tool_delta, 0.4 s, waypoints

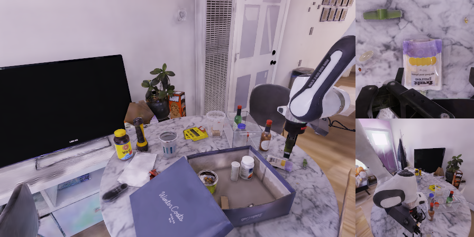R 469 508 618, 0 100 -2, -62 -1 -79, 88. Camera 600, -2 45 89, 100 5 0

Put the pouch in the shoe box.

R483490502501498499500
